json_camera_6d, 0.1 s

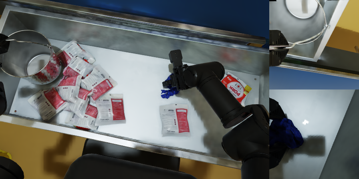R 198 -35 1017, -4 8 100, 98 -21 6, 61. L -468 -176 694, -11 -52 85, -10 -85 -53, 8. Camera 991, 0 -24 -97
{"right": {"position": [0.198, -0.035, 1.017], "rotation": [-0.213, -0.975, 0.069, 0.976, -0.209, 0.056], "gripper": 0.061}, "left": {"position": [-0.468, -0.176, 0.694], "rotation": [-0.989, 0.140, -0.039, -0.099, -0.845, -0.525], "gripper": 0.008}}

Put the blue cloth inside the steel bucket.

{"right": {"position": [0.199, -0.034, 1.017], "rotation": [-0.213, -0.974, 0.070, 0.976, -0.210, 0.055], "gripper": 0.057}, "left": {"position": [-0.468, -0.176, 0.694], "rotation": [-0.989, 0.139, -0.039, -0.099, -0.845, -0.525], "gripper": 0.000}}
